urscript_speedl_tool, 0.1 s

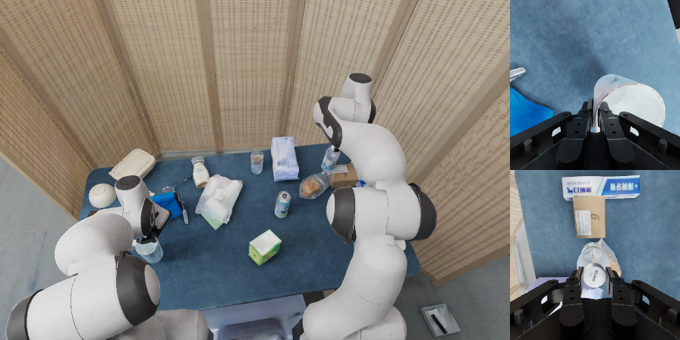R 337 908 756, 1 100 1, 6 1 -100, 28. L -364 1049 419, -2 99 -12, -32 -12 -94, 5. Camera 1185, 1 82 57, 100 -1 0

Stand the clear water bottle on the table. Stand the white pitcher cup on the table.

speedl(in_tool([0.012, 0.285, 0.046, 0.00, 0.00, 0.00]), a=5) # right
rq_move(255) # right
speedl(in_tool([0.266, -0.092, 0.035, 0.02, -0.07, 0.39]), a=5) # left
rq_move(254) # left
